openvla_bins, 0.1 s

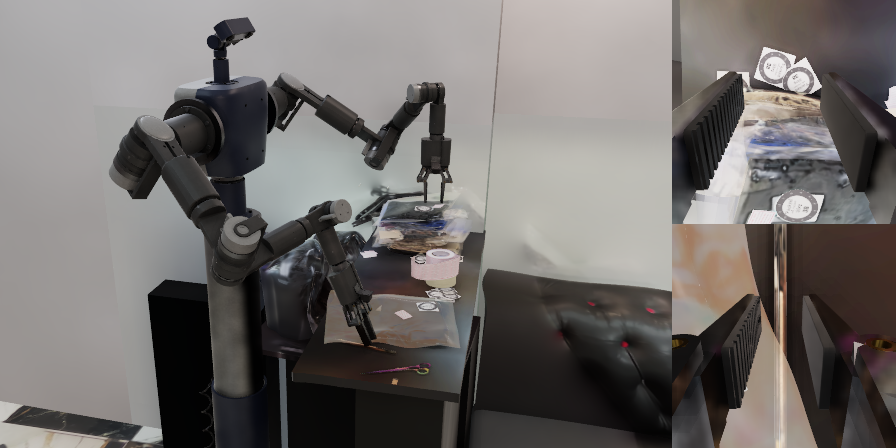R 83 286 1723, 37 91 16, -41 31 -86, 23. L 307 -80 2147, 0 94 34, -100 -2 8, 43. Camera 892, 0 -94 -34

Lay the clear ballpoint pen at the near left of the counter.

127 132 130 128 128 128 76 128 128 128 128 128 128 151
